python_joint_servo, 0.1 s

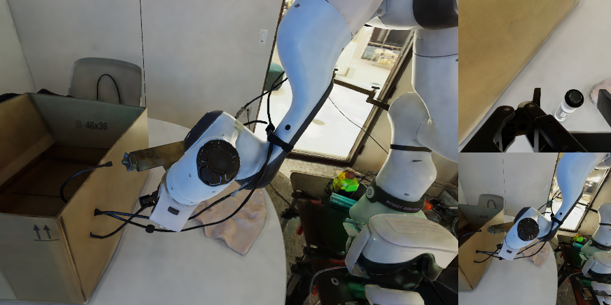R joints 15 33 3 -115 -75 141 -52, 633 112 108, 45 -46 -76, -72 -70 0, 61. Camera 458 538 551, 3 -85 -52, -98 -12 14
arm.servo_j([0.258, 0.568, 0.061, -2.001, -1.312, 2.468, -0.912])
arm.gripper.move(0.061)

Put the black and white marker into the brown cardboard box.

arm.servo_j([0.252, 0.572, 0.066, -1.996, -1.281, 2.465, -0.935])
